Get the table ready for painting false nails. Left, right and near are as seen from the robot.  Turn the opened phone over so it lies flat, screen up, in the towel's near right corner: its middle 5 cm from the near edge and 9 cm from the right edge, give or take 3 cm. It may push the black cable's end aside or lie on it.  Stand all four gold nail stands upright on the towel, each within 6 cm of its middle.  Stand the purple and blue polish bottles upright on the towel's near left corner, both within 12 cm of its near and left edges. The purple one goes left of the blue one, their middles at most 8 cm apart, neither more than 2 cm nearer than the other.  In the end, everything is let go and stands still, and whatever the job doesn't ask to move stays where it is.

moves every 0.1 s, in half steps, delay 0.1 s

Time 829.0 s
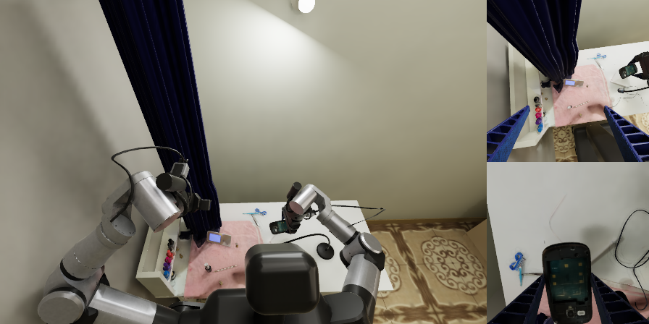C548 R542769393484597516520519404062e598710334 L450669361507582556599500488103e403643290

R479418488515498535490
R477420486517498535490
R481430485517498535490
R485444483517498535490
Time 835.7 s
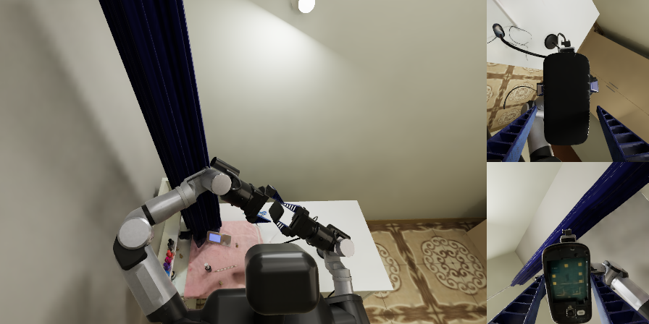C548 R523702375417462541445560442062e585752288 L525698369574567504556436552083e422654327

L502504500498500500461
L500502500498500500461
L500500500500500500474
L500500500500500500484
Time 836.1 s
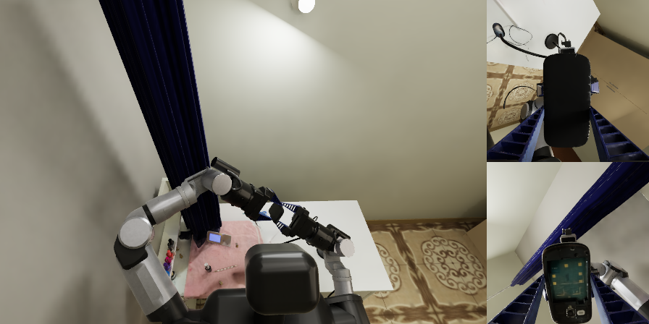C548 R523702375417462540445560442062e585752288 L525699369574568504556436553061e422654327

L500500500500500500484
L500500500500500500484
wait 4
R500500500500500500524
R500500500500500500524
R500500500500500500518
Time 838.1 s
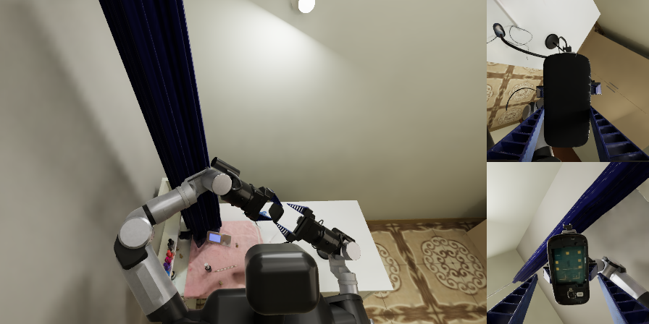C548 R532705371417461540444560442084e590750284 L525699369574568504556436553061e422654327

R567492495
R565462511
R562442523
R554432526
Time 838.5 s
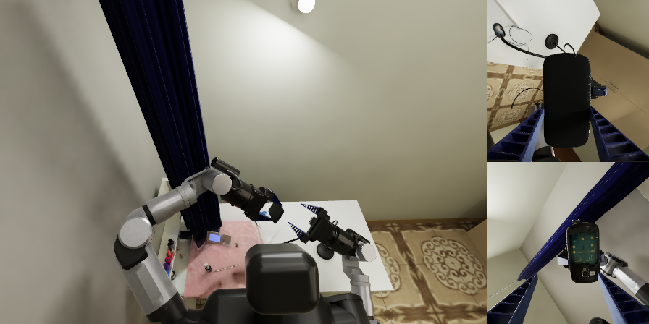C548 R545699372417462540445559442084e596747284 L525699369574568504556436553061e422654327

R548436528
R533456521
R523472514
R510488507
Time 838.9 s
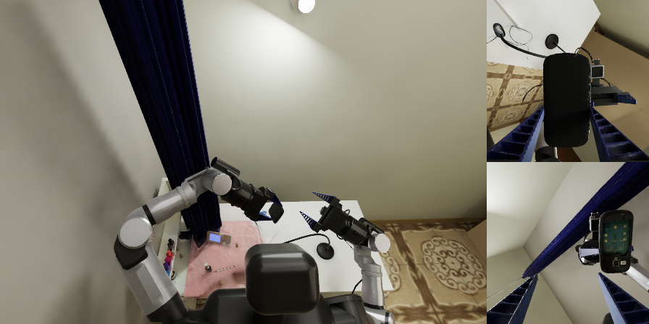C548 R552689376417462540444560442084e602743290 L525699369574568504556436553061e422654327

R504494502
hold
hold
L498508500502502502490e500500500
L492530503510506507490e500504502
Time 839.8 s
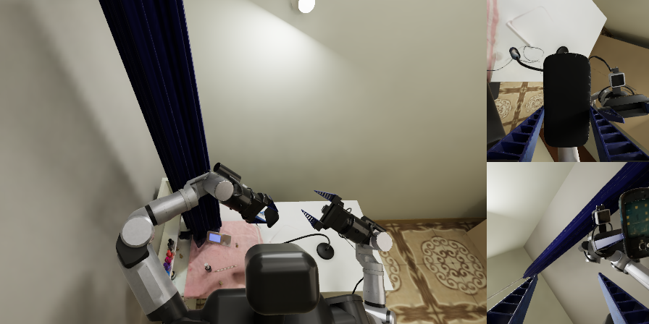C548 R553689376417462540445560442084e603742291 L520715371564576508571437531061e422657328

L446640494536546531490e499528514
L439646487538554533490e497530514
L438646477538562533490e497532514
L438642465536568531490e497534514
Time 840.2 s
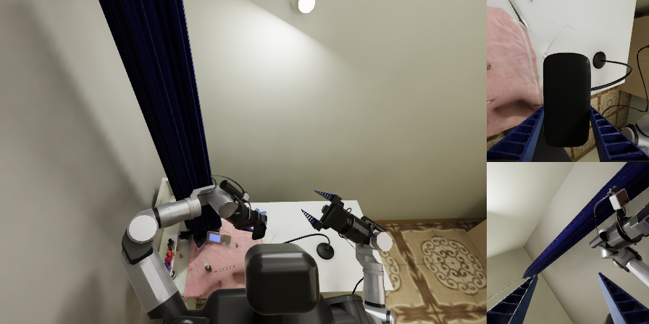C548 R553689376417462540444560442084e603742291 L508744370549587510587453482061e422662331

L441636455534576527490e495536512
L446626444530580524490e495536512
L453614434527582520490e495536510
L461600429525582516490e495536508
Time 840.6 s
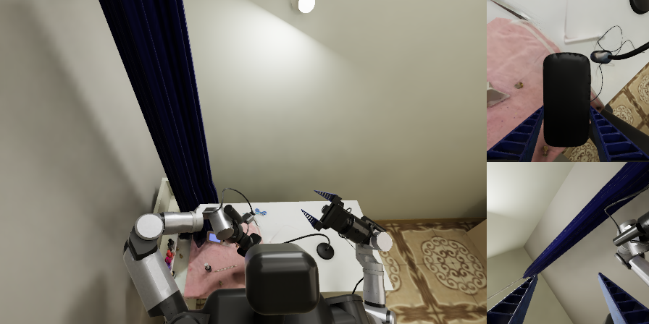C548 R553689376417462540444560442084e603742291 L497769361538592508565479427061e421669333

L468588425521580512490e495534508
L478574420516576507490e498532506
L484562425512568503490e498528506
L489550431510558501490e498524504
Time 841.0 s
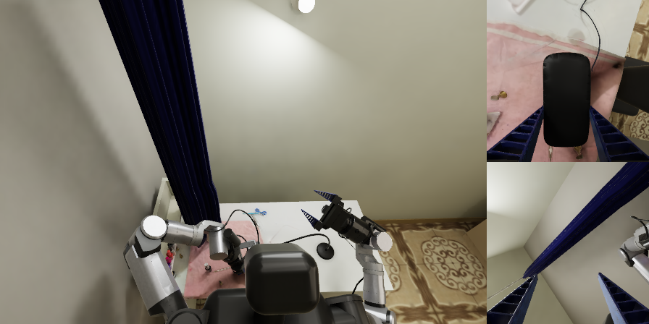C548 R553689376417462540444560442084e603742291 L492785347535593501516495401061e420675334

L491536439508546499490e496520502
L496524452504534498490e496516502
L496514470502520500490e498510502
L499508488500508500490e500504500
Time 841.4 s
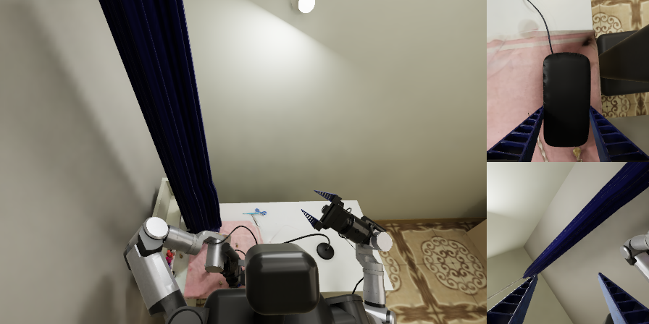C548 R553689376417462540445560442084e603742291 L491790338536593497490500400061e420678335

L498504494
hold
hold
hold
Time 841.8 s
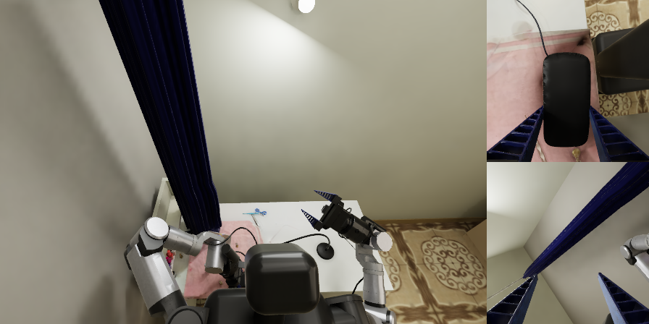C548 R553689376417462540444560442084e603742291 L491790338536593496489500401061e420679335

L498510500
L500518500
L500522500
L498522498
L498518500
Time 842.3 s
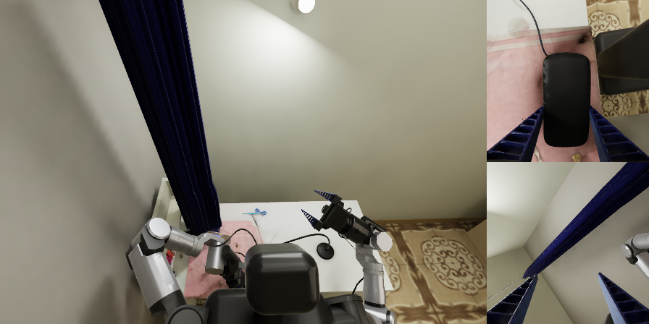C548 R553689376417462540444560442084e603742291 L491793338536593496489500401061e420681335

L500516500
L500516500e492526497
L498516500e490526495
L500510500
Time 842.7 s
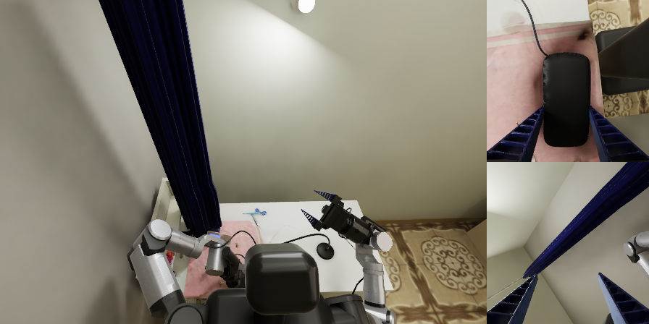C548 R553689376417462540444560442084e603742291 L491797337536593495489499401061e420685336

L500506502
hold
hold
L500500500502500500519
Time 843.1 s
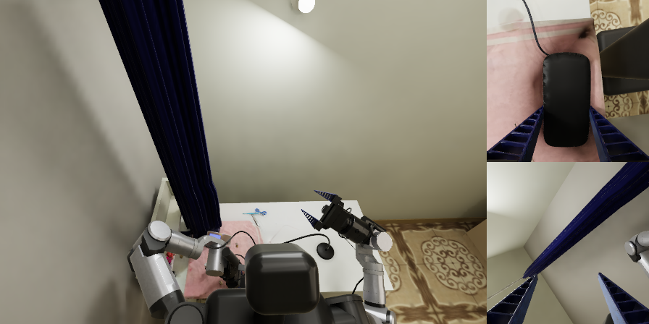C548 R553689376417462540444560442084e603742291 L491798337536593496489500401061e419686335

L500500500502500500519
L500500498500500500515
hold
hold
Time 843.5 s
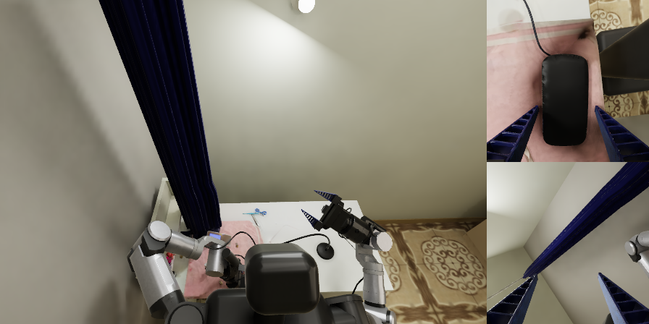C548 R553689376417462540444560442084e603742291 L491798337536593496489500401079e419686335

hold
hold
L500488500
L498478500500500502500
L498470502500500506460
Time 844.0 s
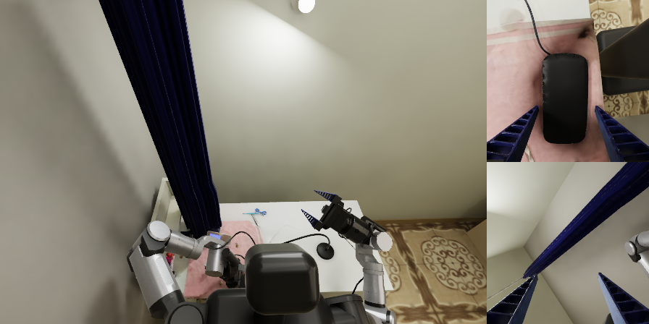C548 R553689376417462540444560442084e603742291 L490796337535594496490500401079e419685335

L496470502499502510460
L500482502500502506460
L502494502500502500479e496504498
L500500500500500500491e492510497
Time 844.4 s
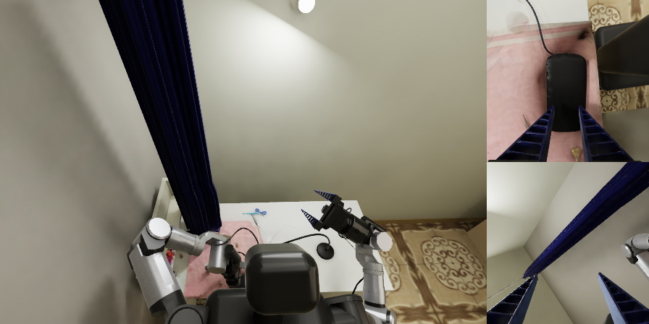C548 R553689376417462540444560442084e603742291 L490792337531595495488499401027e420682336

hold
hold
hold
hold
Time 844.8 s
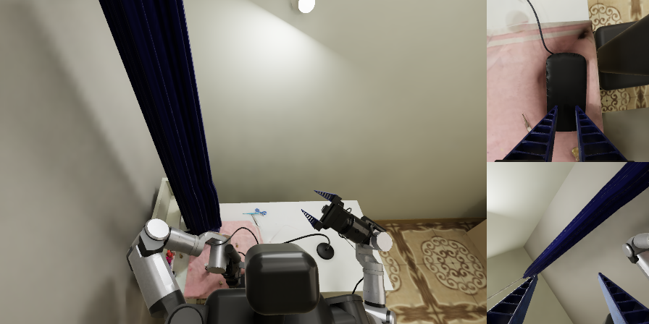C548 R553689376417462540444560442084e603742291 L490792338531595496489499401026e420681335

L476498494503512508500e502486500
L419490484512536529500e510454499
L373480484519550546500e516430497
L390476492515542539500e514440495
L448486498507520519500e506472496
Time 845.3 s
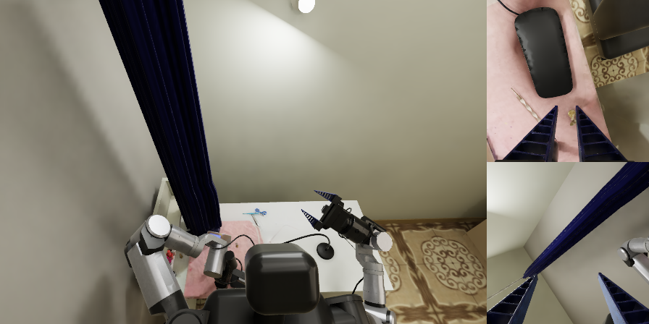C548 R553689376417462540444560442084e603742291 L471789335507600500462502408026e422674335

L488496501502504504500
hold
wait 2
L494506502500498504500
L492514503502498506500
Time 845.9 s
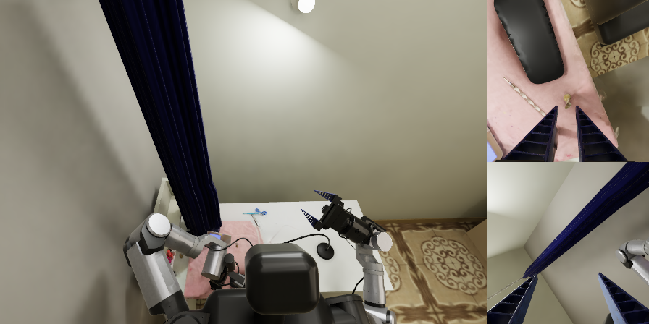C548 R553689376417462540444560442084e603742291 L469789335504600500460502408026e423671335

L494512504
L496512500
L498514502e492524501
L498516500e490528501
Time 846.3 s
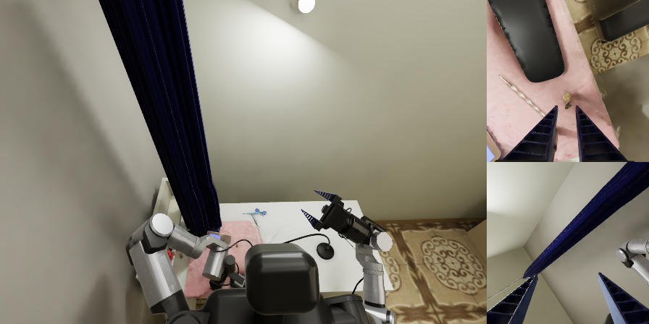C548 R553689376417462540444560442084e603742291 L468792336502600501461502408026e423674336

L500514500
L500512500
L500510502
L500510502
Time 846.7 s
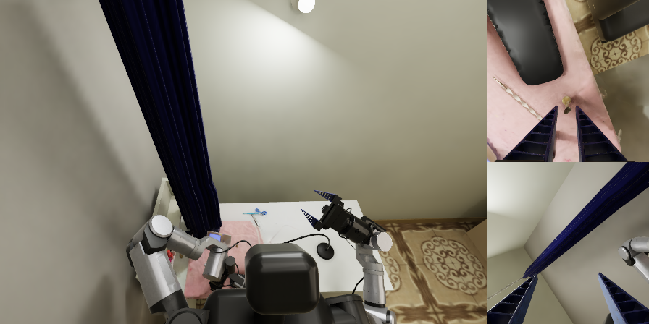C548 R553689376417462540444560442084e603742291 L468794336502600501461502408026e422677336

L500508500e492518499
L500506498e490520497
L502504500
hold
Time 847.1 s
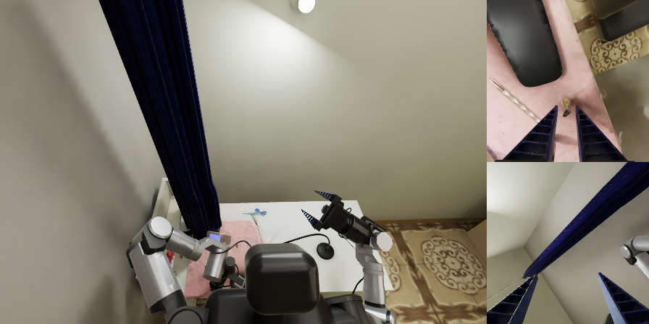C548 R553689376417462540444560442084e603742291 L468795336502600501461501408026e421679336

hold
L500502502500500500494
L500502502500500500494
L500500500500500500488
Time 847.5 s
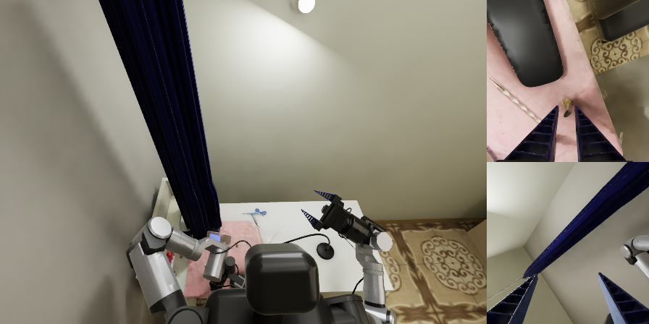C548 R553689376417462540444560442084e603742291 L467795336502600501461502408021e421680336

L502500500500500500488
L500500500500500500490
L500500500500500500493
L500500500500500500494
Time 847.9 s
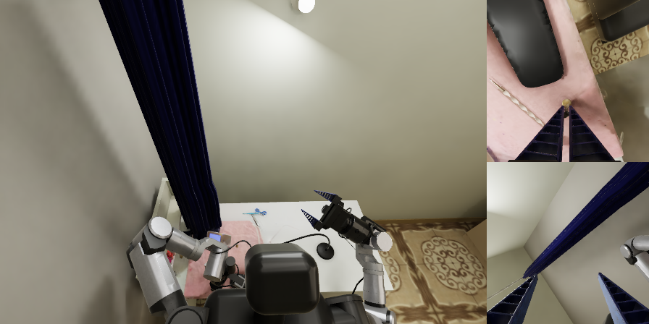C548 R553689376417462540444560442084e603742291 L468795336502600501461502408008e421680336

L500500500500500500495
L500500500500500500495
L500500500500500500495
L500494500500500502504
L500490500498500502500
L504488504494500502500
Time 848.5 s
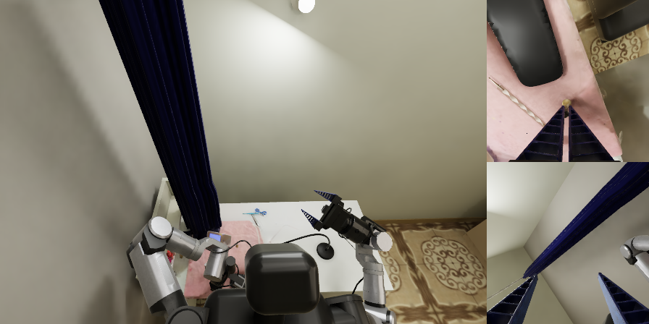C548 R553689376417462540444560442084e603742291 L467795335501600500461500408008e421679336

L506492506492500503500e502504502
L505490510494498504500e500506502
L504490504492498503500
L502492504
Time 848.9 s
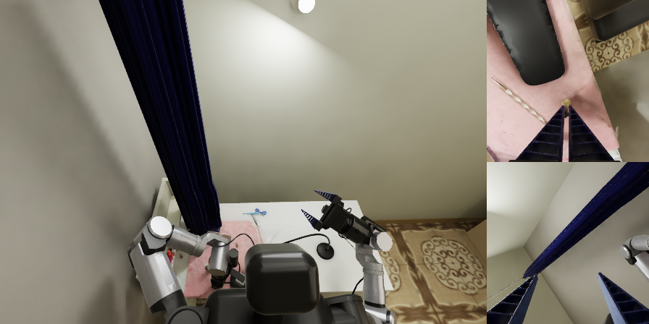C548 R553689376417462540444560442084e603742291 L468793336499600493462493408008e422679336

L504496506
hold
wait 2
L515490545512498495500e500492498
L539470623531492486500e504478498
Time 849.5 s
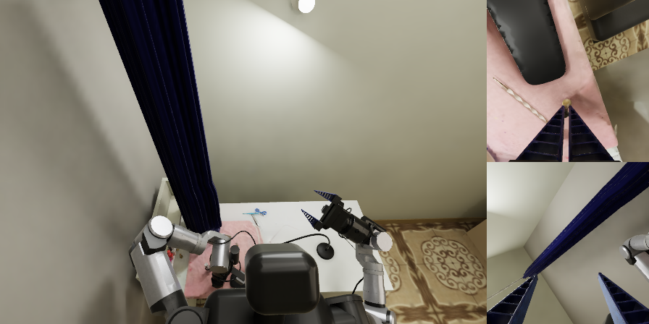C548 R553689376417462540444560442084e603742291 L469792339499600496462496408008e423678336

L545460644535490485500e506472498
L524474582521494492500e504484498
L505494518
hold
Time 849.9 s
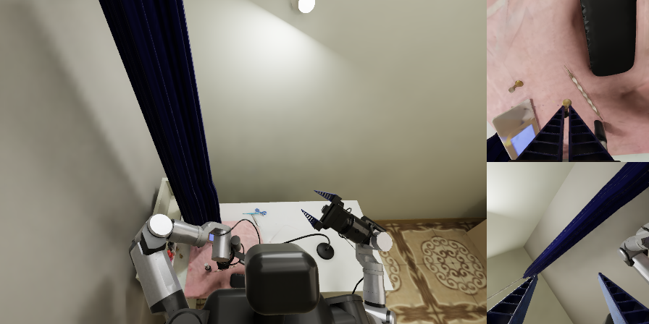C548 R553689376417462540444560442084e603742291 L475787358506599512466513407008e424675336

hold
hold
L500504502496500500500
L502510504490500501500
L503516512490500503500
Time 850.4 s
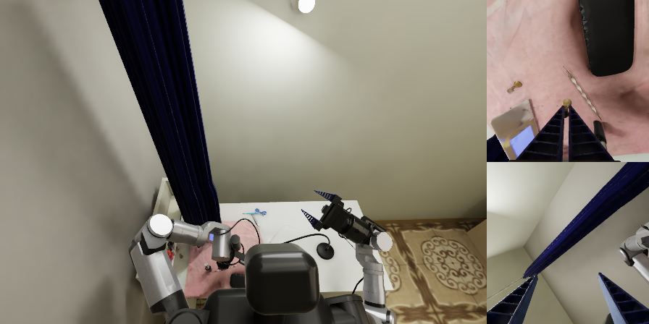C548 R553689376417462540444560442084e603742291 L475788357506600508466510406008e425676337

L505518516490500501500
L503520516492500501500
L501520518
L501514510e498528502
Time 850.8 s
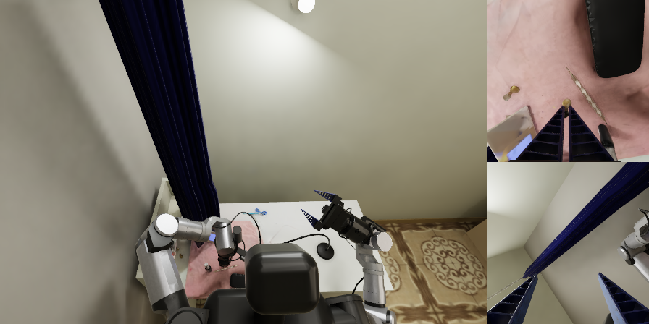C548 R553689376417462540444560442084e603742291 L475792361504600503465504406008e427679338

L502514506e494528500
L502516506
L500512506
L502506502
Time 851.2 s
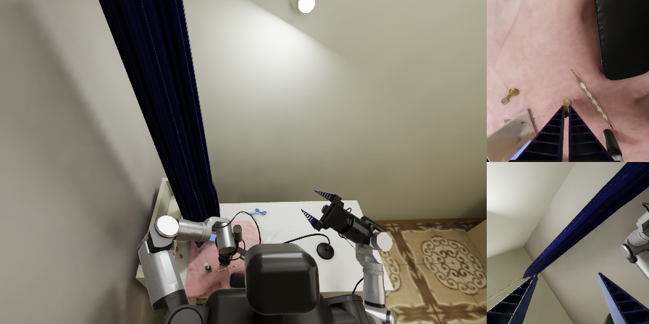C548 R553689376417462540444560442084e603742291 L475794362504600503466504406008e427683339

L502506500
L502506500
Le496512500
L500502500498500500518e494512498
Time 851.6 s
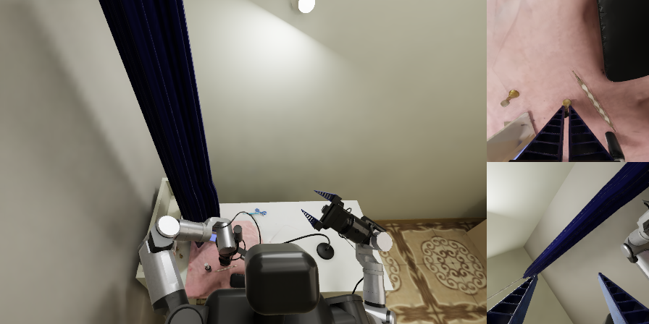C548 R553689376417462540444560442084e603742291 L476795362504600503465504406008e427684339

L500500500498500500518
L498498502500500500512
hold
hold
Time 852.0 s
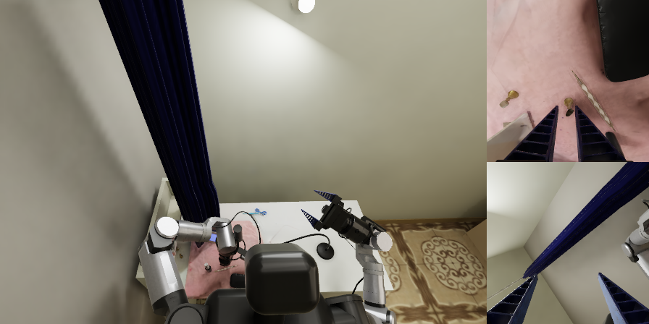C548 R553689376417462540444560442084e603742291 L475795362505600502465504406024e426685339

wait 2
L500492500
L500484500
L502476498
L502474498
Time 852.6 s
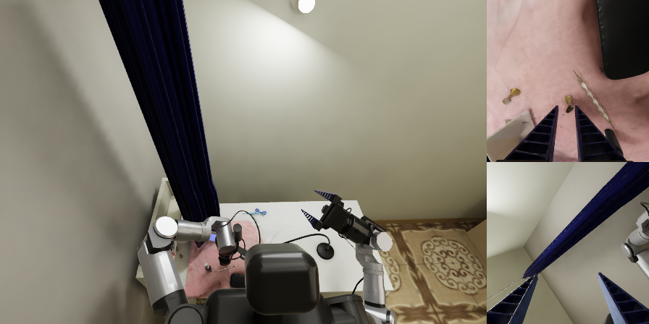C548 R553689376417462540444560442084e603742291 L475792362505600502465504406024e426683338

L502474500
L500474502498502500500
L500484502e490500495
L500494502e492506497
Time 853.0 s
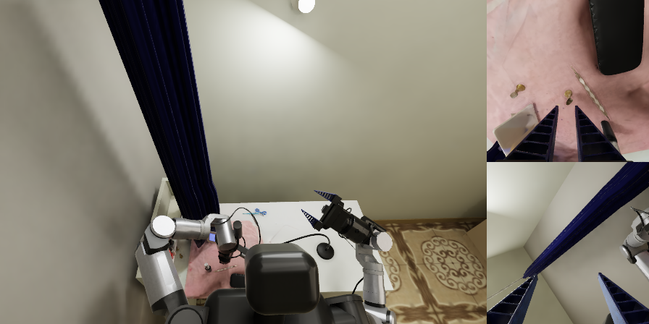C548 R553689376417462540444560442084e603742291 L476788362505600502464503407024e425681338

hold
hold
hold
L505502508504508500500e500506500
L520504534512526501500e508524505
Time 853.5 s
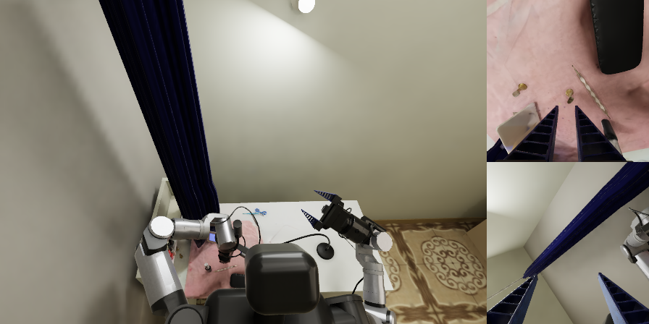C548 R553689376417462540444560442084e603742291 L476788363505600503463504407024e425683338

L538506559520544503500e517542509
L547506572524548504500e521552510
L543504565522542504500e519550507
L529502542514526503500e514536503
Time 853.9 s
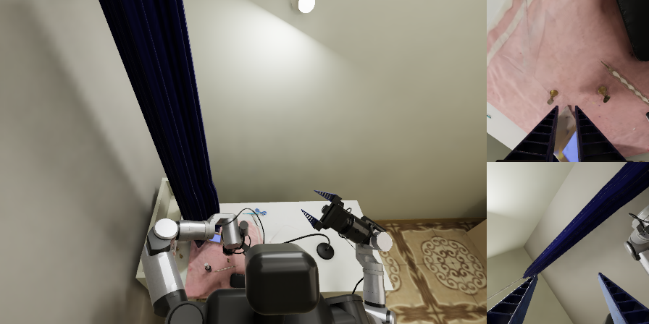C548 R553689376417462540444560442084e603742291 L484788376505598517434516426024e428690339

L513500517506508502500e506516500
L504500504
hold
hold
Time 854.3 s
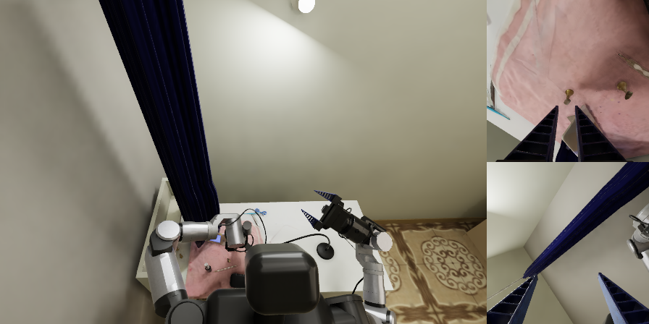C548 R553689376417462540444560442084e603742291 L485788378504598520431517429024e429693340

hold
L500508502498502500500
L498514504498506502500
L498510502
L500512500
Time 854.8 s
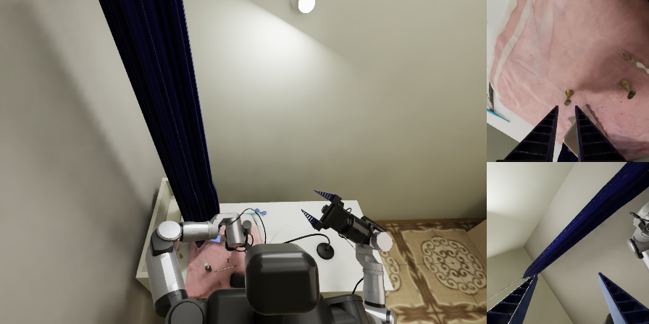C548 R553689376417462540444560442084e603742291 L485790379504598519430516431024e430694340

L502514502e514492505
L500516502498500502500e516490507
L498510506
L502510504
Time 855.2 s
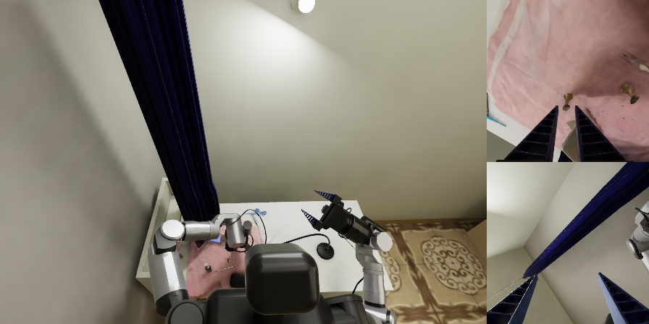C548 R553689376417462540444560442084e603742291 L485793379503598518430515430024e432694340

L502510500
L502510500
L500510500
L500508500e508492503
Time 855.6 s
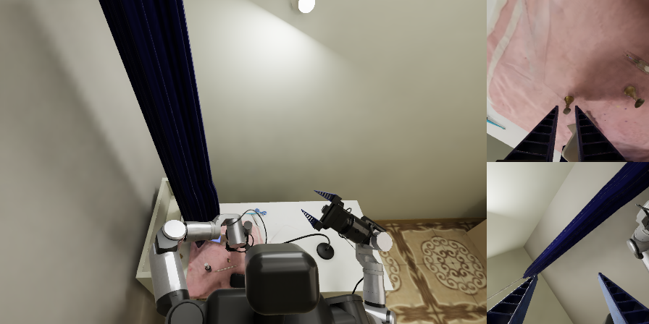C548 R553689376417462540444560442084e603742291 L485794380503598518430515430024e433694341

L500508500e508488505
hold
hold
L502498500500502500494
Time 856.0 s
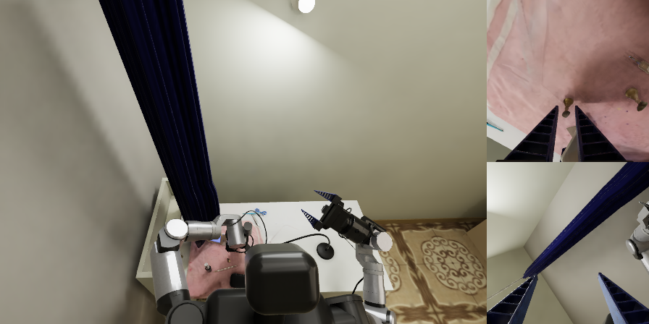C548 R553689376417462540444560442084e603742291 L485795380503598518430515431024e434693341

L502498500500502500494
L502500500500500500488
L500500500500500500489
L500500500500500500491
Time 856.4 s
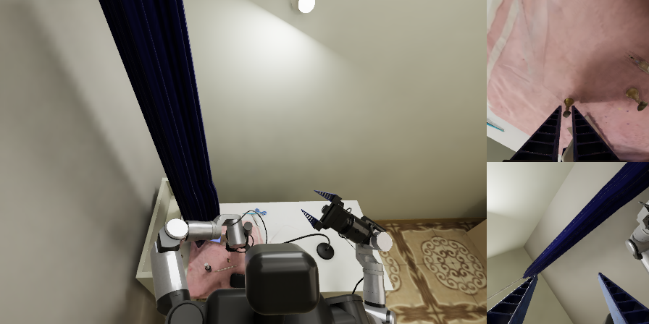C548 R553689376417462540444560442084e603742291 L485795380503598518429515431010e434693341

L500500500500500500494
L500500500500500500494
L500500500500500500495
L500500500500500500495
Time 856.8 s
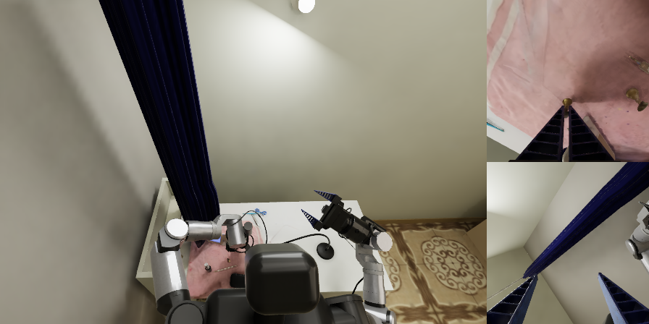C548 R553689376417462540444560442084e603742291 L485795380503598518429515431008e434693341

L500500500500500500504
L500496498
L498490496
L496486496500498498500
L496484496
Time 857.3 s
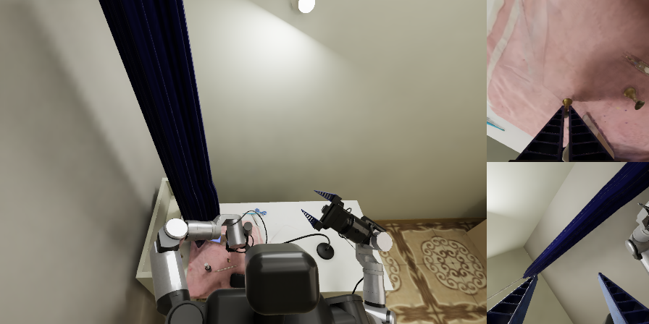C548 R553689376417462540444560442084e603742291 L485794379503598518430515431008e433692341

L498490496
L500496498
hold
hold
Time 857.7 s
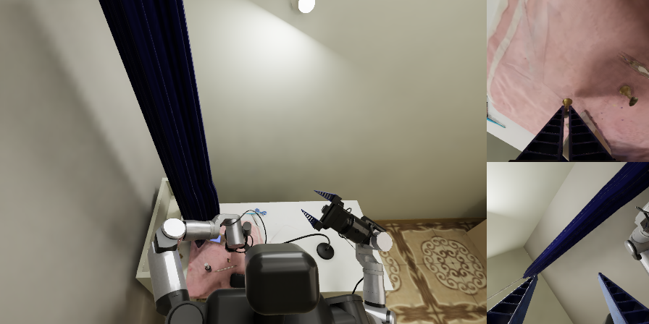C548 R553689376417462540444560442084e603742291 L485793379504598518430515430008e432691341

hold
L493490487498498502500e494494498
L479476464491494507500e488482497
L475472458489494509500e490478497
L490482477496498506500e496488498
L498494494
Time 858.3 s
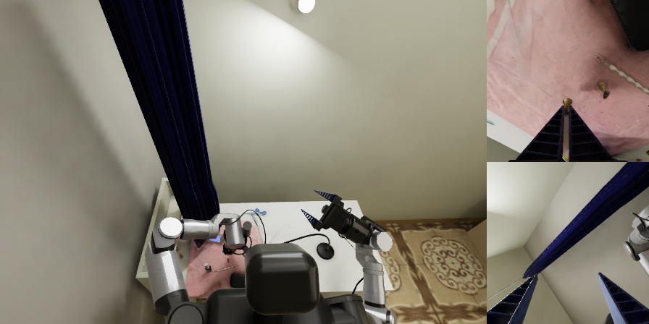C548 R553689376417462540444560442084e603742291 L481789372498599513432508427008e430689340

hold
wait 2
L496510498498502502500
L492518493496502504500
L491522491494500506500
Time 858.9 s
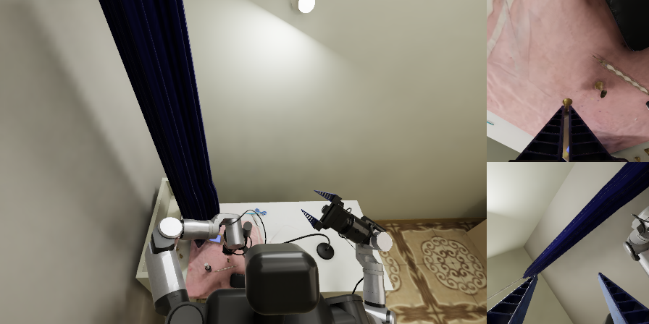C548 R553689376417462540444560442084e603742291 L481790372498599512431507428008e431689340

L491524491494500506500
L494520494
L496518494
L498514498
